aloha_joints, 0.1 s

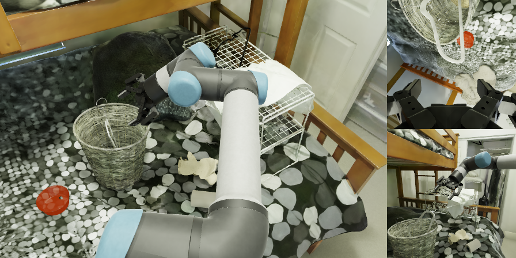R joints -167 -71 71 -78 -40 42, 509 452 478, -30 72 -62, -65 -64 -42, 84. Camera -29 44 1106, 63 23 -74, 34 -94 0
[-2.911, -1.232, 1.232, -1.360, -0.690, 0.735, 0.99]

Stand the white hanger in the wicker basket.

[-2.912, -1.236, 1.227, -1.358, -0.692, 0.731, 1.00]
